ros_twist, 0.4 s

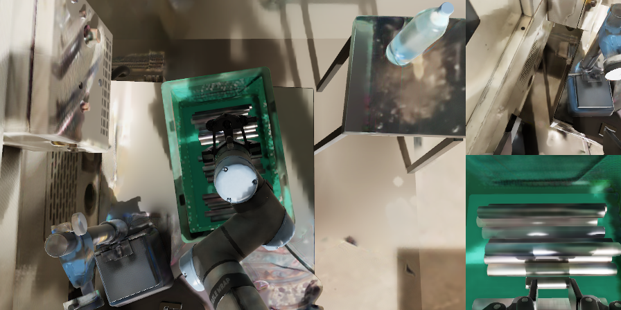R 708 -267 44, 33 -7 -94, -19 -98 0, 34. L 363 225 427, 47 0 -88, 0 -100 0, 88. Camera 572 -242 1020, 11 -2 -99, -34 -94 -2

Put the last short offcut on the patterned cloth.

right_twist: {linear: {x: 0.000, y: 0.001, z: 0.000}, angular: {x: 0.00, y: 0.00, z: 0.00}}
right_gripper: {position: 0.015}
left_twist: {linear: {x: 0.000, y: 0.000, z: 0.000}, angular: {x: 0.00, y: 0.00, z: 0.00}}
left_gripper: {position: 0.088}
